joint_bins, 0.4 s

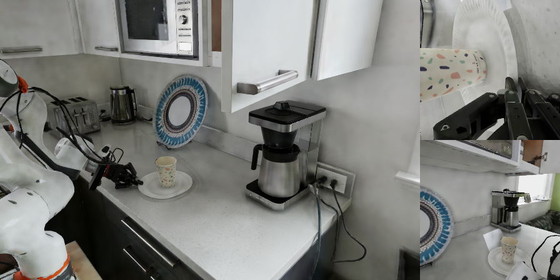R joints -54 -28 107 -143 -50 137 44, 412 241 19, 67 -53 -52, -41 31 -86, 5. Camera -63 -746 622, 62 70 -36, 75 -67 -1

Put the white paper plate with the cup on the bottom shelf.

162 116 103 120 120 110 132 0
